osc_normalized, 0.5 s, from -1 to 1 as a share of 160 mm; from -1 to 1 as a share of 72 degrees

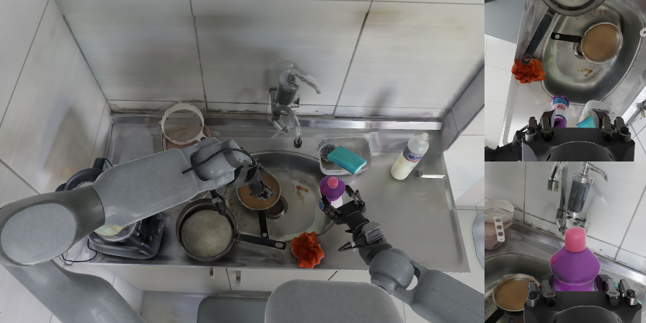R 486 -169 338, 83 34 -44, 45 -87 18, 62. L 449 15 450, 21 -41 -89, 93 36 5, 59. Camera 29 55 1435, 44 3 -90, 4 -100 -1

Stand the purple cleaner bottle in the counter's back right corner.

[0.070, -0.875, 0.059, 0.105, 0.034, -0.076, 0.50, 0.004, 0.008, 0.004, -0.002, -0.001, 0.001, -0.34]
